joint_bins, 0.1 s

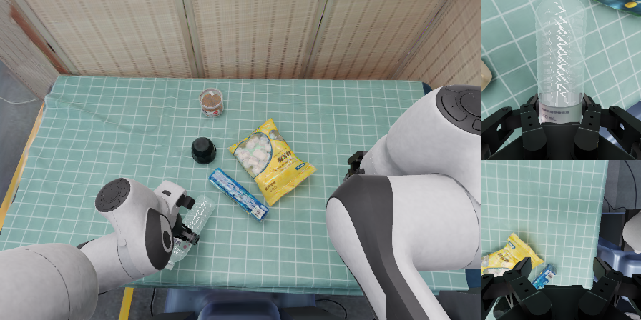R joints -1 -40 0 -154 -1 112 46, 327 -253 308, -2 -1 -100, -100 1 2, 85. L joints -7 -1 -13 -164 -38 158 1, 313 127 61, -9 -21 -97, -49 -84 23, 52. Camera 200 -30 858, 38 0 -92, -4 -100 -1

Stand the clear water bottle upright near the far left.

128 128 128 128 128 128 128 255 129 127 127 128 127 128 128 37
